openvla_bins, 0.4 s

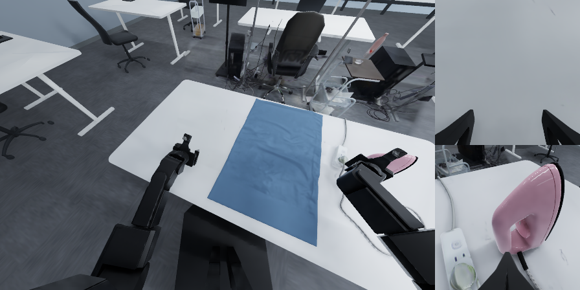R 626 77 496, 84 -15 52, 46 70 -55, 0. L -126 20 598, 23 -33 92, 92 37 -10, 64. Base. Camera 590, -1 -51 -86

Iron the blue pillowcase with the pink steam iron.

125 126 130 129 127 127 0 128 128 128 128 128 128 163 128 128 128
